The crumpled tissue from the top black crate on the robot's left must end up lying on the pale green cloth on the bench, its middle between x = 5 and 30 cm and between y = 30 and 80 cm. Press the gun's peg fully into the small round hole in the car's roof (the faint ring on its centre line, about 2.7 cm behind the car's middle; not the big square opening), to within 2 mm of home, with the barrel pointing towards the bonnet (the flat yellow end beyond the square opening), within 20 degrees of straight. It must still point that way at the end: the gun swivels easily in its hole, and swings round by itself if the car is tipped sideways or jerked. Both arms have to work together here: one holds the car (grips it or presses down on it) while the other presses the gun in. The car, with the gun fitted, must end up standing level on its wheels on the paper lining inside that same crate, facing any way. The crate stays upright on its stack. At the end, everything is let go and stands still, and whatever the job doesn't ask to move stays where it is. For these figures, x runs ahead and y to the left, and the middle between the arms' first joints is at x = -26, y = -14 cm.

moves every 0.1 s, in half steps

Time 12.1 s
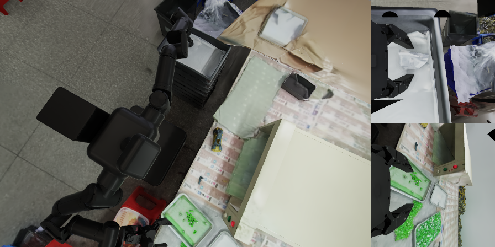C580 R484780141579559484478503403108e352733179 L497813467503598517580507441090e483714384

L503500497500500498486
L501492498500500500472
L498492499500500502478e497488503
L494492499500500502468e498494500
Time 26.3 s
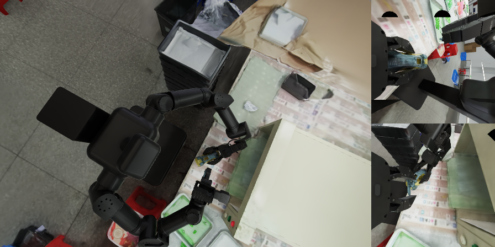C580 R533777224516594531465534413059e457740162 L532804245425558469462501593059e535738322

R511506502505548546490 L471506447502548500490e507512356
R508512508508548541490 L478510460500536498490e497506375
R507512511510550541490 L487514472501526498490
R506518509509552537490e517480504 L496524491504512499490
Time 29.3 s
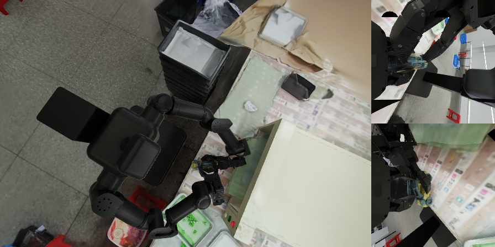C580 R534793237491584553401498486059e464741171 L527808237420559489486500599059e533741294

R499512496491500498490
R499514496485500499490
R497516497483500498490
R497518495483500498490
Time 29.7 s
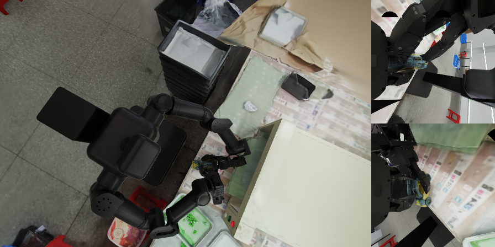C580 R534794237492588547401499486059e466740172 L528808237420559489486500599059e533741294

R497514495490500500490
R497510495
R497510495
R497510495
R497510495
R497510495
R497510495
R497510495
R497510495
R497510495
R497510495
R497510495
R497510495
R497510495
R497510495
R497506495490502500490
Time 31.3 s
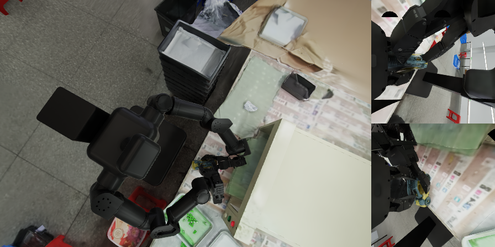C580 R534794237492590544401498486059e467739172 L528808237420559489486500599059e533741294

R497502495481502498490
R498504492477500497490
R499504494479498497490
R499504494487500499490e516472496
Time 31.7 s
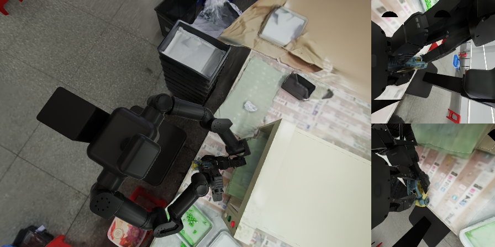C580 R534794237494594533401498487059e469736174 L527808237420559489486500599059e533741294

R499504494e508478492
R501504494
R501506494
R499506494
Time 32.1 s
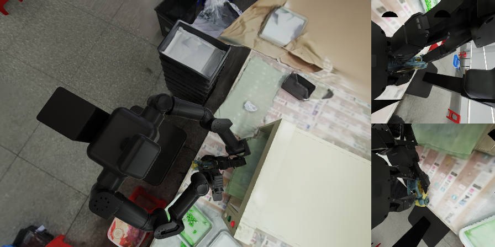C580 R534794237494595531401498487059e471734173 L527808237420559489486500599059e533741294

R499506494
R499506494
R499506494
R501506494
R499506494
R499506494
R499506494
R499504494
R499504494498500500514
R499504494
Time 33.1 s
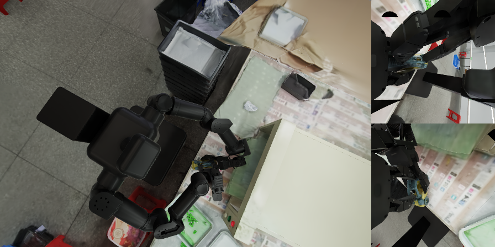C580 R534795237494595531401498486063e471734173 L527808237420559489486500599059e533741294

R499502496498500500509
R505498497
R505498497
R505498497
R505498497e503490495
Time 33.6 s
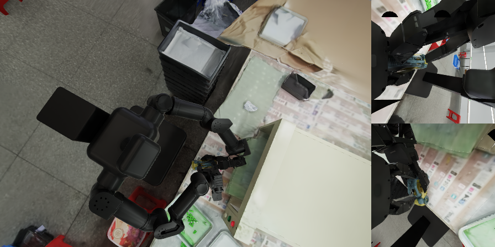C580 R533795237493595531401497486069e471734173 L527808237420559489486500599059e533741294

R505498497e503490495
R505498497
R505498497
R505498497
R505498497
R505498497
R505498497
R505498497
R505498497
R505498497
R505498497
R505498497
R505498497
R505498497
R505498497
R505498497
R505498497
R505498497
R505498497
R505498497
R505498497
R505498497
R505498497
R505494495508502500500
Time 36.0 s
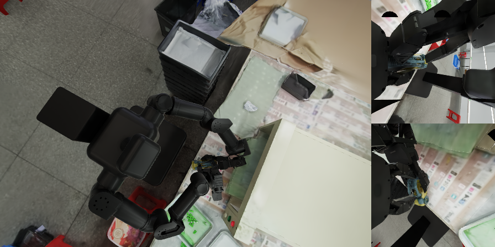C580 R533795237493595531401497486069e470733172 L527808237420559489486500599059e533741294

R506490490516502500500
R505484476518502500500
R506478466514502499500
R505470452510500498500
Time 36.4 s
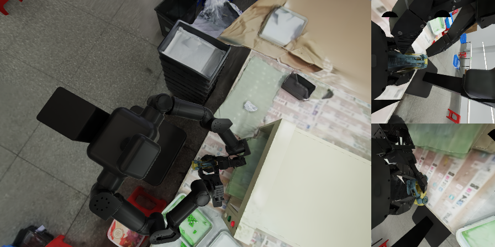C580 R535792231494591541401499487069e466733167 L527808237420559489486500599059e533741294

R500462447507496496500
R486460425488488495509
R478458409470482493509e485460456
R477460411465480492513e489442455
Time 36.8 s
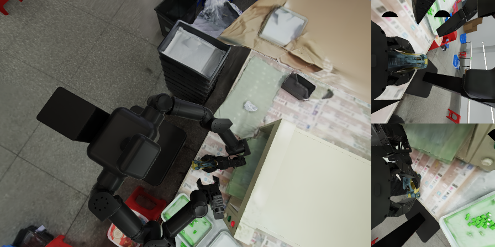C580 R532785215495595530402501479076e463728159 L527808237420559489486500599059e533741294

R477464419467480491509 Le504490493
R481472439476484493509 L500490500e514480505
R486480458483488496505 L504482501
R490490482492494500500 L502470500
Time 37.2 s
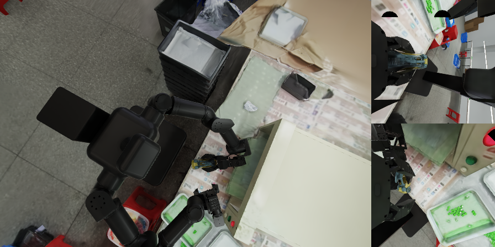C580 R529781204497599515404501471085e461719153 L527808238420559490487499599059e535739295

R495494495 L502462491
R497498503 L502464491
R497498503 L502468489
R495498503e501486498 L500478490
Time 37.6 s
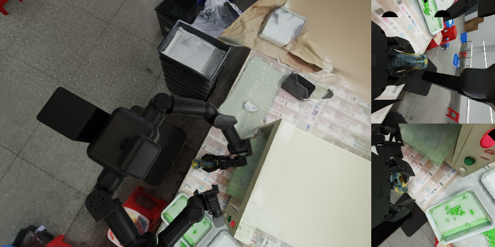C580 R529780203497599514404501471085e461718152 L527802238420559490487499599059e538734300

R495498503e501486498 L500486492e507484496
L500492492e504488493
L503492493
L502490489
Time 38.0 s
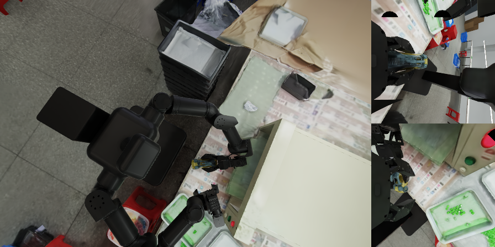C580 R529780203496599514405501470085e461717152 L527802238420559490487499599059e538733299

L504490489
L503494493
L501498496
hold
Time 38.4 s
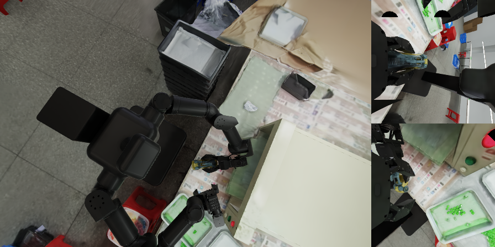C580 R529780204496599514405501470085e461716152 L527801237420559489486500599059e538733299

hold
hold
hold
L504496509500494500490
L511492520500488500490
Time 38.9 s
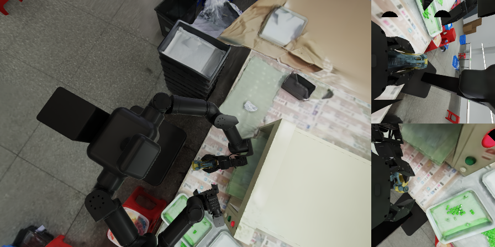C580 R529780204496599514405501470085e461716152 L527801237420559487485501599059e539732300

L519488539500478500490
L520486542500474500490
L526482558502466500490
L527476563500460500490
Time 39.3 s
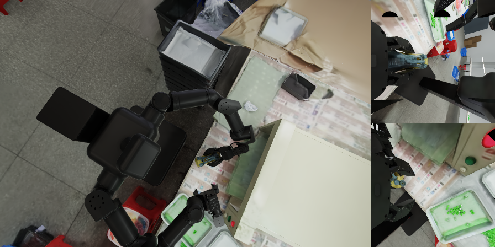C580 R529780204496599514405501470085e461716152 L533798247426559468461501592059e541724322

L535472578500454502490
L535470580500452502490
L538470583500448500490
L538470583500448500490
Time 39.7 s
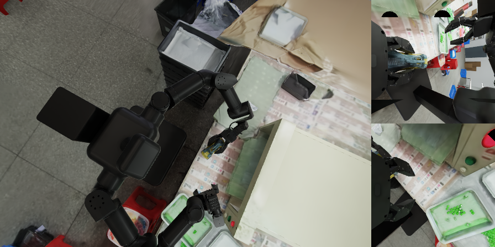C580 R529780204496599514405501470085e461716152 L542792263442559443430501572059e533716349

L536470584500448502490
L538470581500448500490
L534470582500446500490
L530472583500446500490
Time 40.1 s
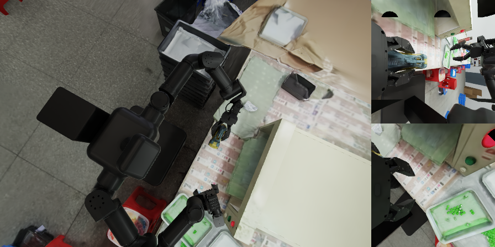C580 R529780204496599514405501470085e461716152 L551787280468559426408500540059e515710370

L524474593498446500490
L520476602498448500490
L512482610500446500490
L506486614500446500490e362494541
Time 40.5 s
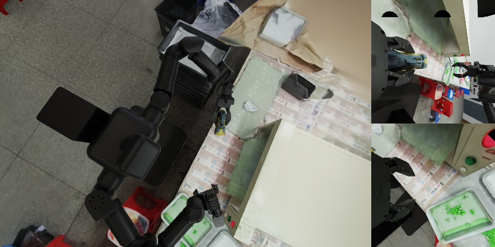C580 R529780204496599514405501470085e461716152 L555783299495559419400501506059e494707382

L503488616500448502490e365498528
L506486612498446500490
L504486612498446500490
L503488616500446500490
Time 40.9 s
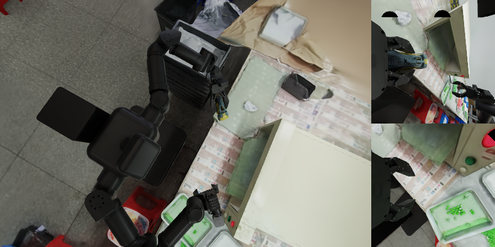C580 R529780204496599514405501470085e461716152 L557780326530558425407500463059e466705385

L503488618502446500490
L503488618500446500490
L503488616500448502490
L501490617500448502490
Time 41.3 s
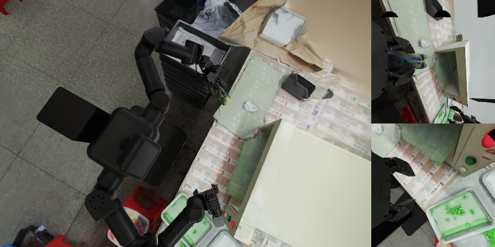C580 R529780204496599514405501470085e461716152 L559778350557558442428500430059e449701383

L495490616500446500490
L487492616500446500490
L468494617500456502490
L457496621500466502490
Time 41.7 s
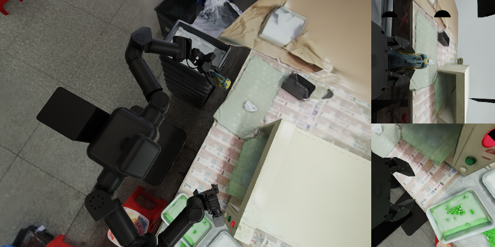C580 R529780204496599514405501470085e461716152 L555776374573558464456500410059e437699378

L443500633502466501490
L433500635502466500490e450506473
L429502632500466500490e457508473
L431500632500466500490
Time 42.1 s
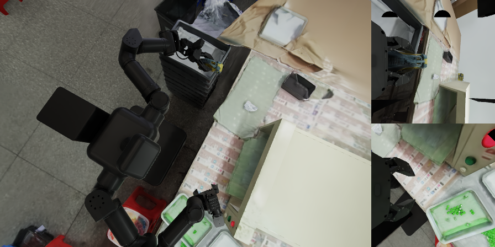C580 R529780204496599514405501470085e461716152 L542776401579559483479500402059e428700373

L429500632500466500490
L429500634500466500490
L428508630500464500490
L429516626500464502490
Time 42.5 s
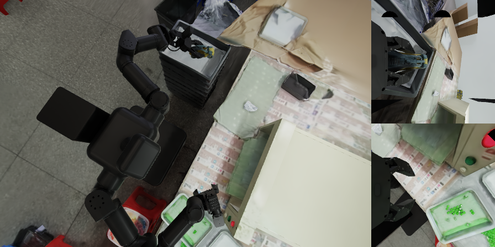C580 R529780204496599514405501470085e461716152 L530776424581558500500500400059e425702371

L440550594500472502490
L454578564500480500490
L472590529500488500490e518554508
L481584515500492500490e518546506
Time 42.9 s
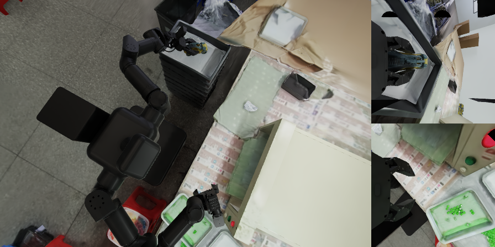C580 R529780204496599514405501470085e461716152 L521791439580559513516500401059e426712371

L487570505
L489560505498496500490
L495542503
L496534501
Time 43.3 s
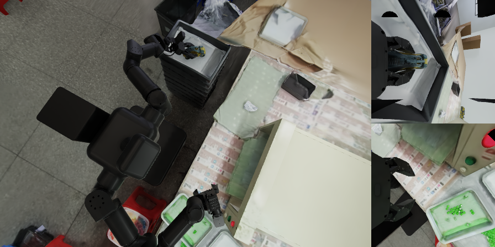C580 R529780204496599514405501470085e461716152 L519802440580559515518500402059e429719372

L500528500
L500526500
L500514500
L498510499
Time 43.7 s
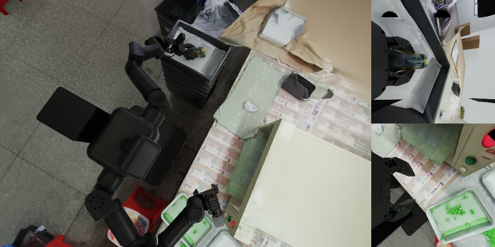C580 R529780204496599514405501470085e461716152 L520804440580558515518500402059e431723372

L493510497
L493510497
L493510497
L493510497
L493508497
L493508497
L493508497
L493508497
L493508497
L493508497
L493508497
L498506499501500504514
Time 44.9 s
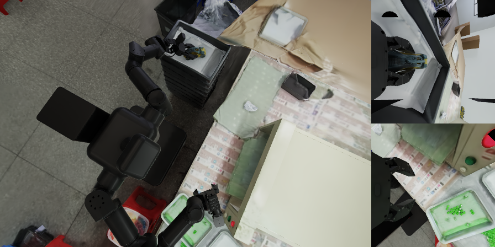C580 R529780204496599514405501470085e461716152 L520805440580558515518500402059e431723372

L504506501
L504504501499500502518
L507494503500500498511
L503494503501500498508
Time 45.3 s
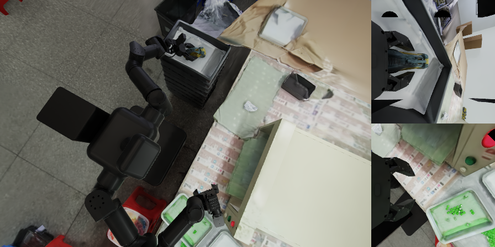C580 R529780204496599514405501470085e461716152 L520806440579560515518500402076e431722372

L505494503
L496476501
L487460499
L477436499
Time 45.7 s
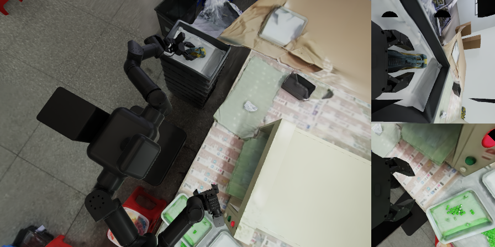C580 R529780204496599514405501470085e461716152 L518802440579559515518500402079e429719371

L472422496
L477406497e470414493
L481400496e475408491
L487398497
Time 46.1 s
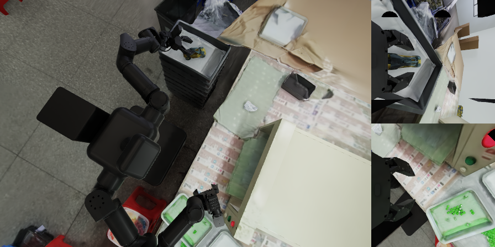C580 R529780204496599514405501470085e461716152 L513784439579559515519500402079e423704370

L489396496
L497418497
L498442499
L501472498e506466501
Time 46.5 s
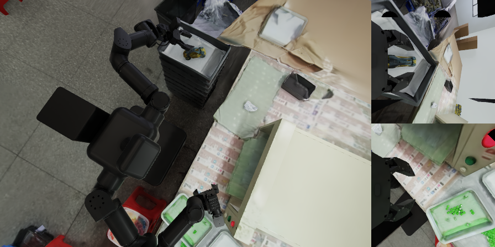C580 R529780204496599514405501470085e461716152 L512770439580559515519500402079e421694367

L502486500e507478503
hold
hold
hold
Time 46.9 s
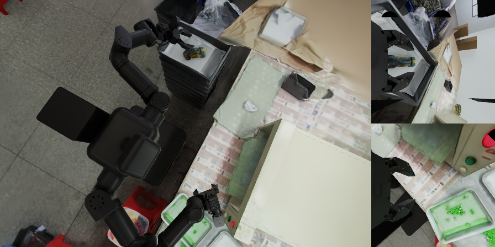C580 R529780204496599514405501470085e461716152 L512770439580559515518500402079e422692367

hold
hold
hold
hold
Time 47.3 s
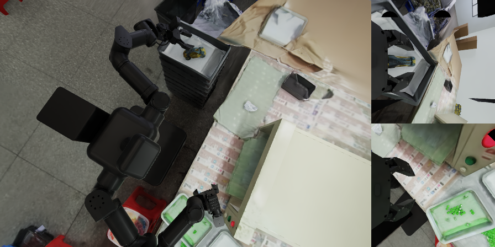C580 R529780204496599514405501470085e461716152 L512770439580559515518500402079e422692367

hold
hold
hold
hold
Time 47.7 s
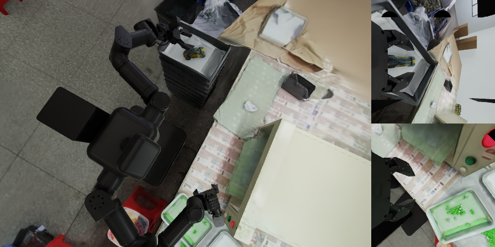C580 R529780204496599514405501470085e461716152 L512770439580559515518500402079e422692367

hold
hold
hold
hold
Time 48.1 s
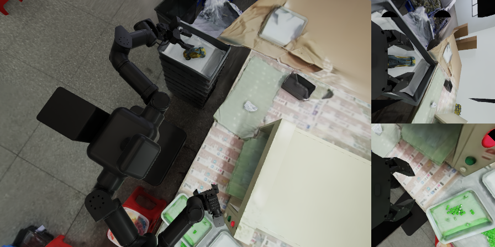C580 R529780204496599514405501470085e461716152 L512770439580559515518500402079e422692367

done
